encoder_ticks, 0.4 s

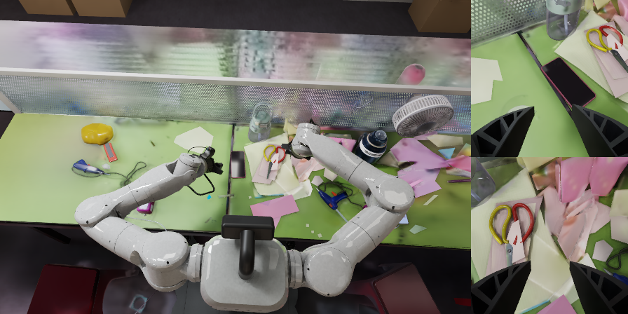R joints 13 -40 -19 -98 161 24 -71, 498 -218 189, 33 -8 -94, -26 -96 -1, 42. L joints 27 -26 -15 -120 -99 41 33, 469 131 157, 57 -32 -76, -50 -87 0, 50. Camera -131 25 1212, 51 2 -86, 5 -100 1
2200,1595,1837,933,3883,2317,1240,42,2360,1756,1874,683,919,2510,2424,50

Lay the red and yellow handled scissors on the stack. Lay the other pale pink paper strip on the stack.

done
